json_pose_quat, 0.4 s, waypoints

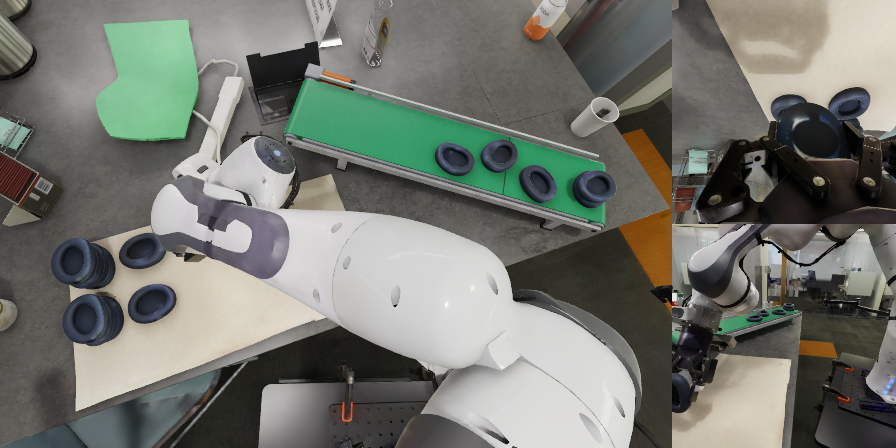R 497 455 107, -13 61 -78, -99 -17 4, 77. Camera 291 202 818, 32 -9 -94, -1 -100 9
{"arm": {"position": [0.497, 0.455, 0.107], "rotation": [0.200, -0.717, 0.613, 0.265], "gripper": 0.077}}

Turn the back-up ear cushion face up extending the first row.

{"arm": {"position": [0.508, 0.484, 0.076], "rotation": [0.248, -0.733, 0.532, 0.344], "gripper": 0.038}}
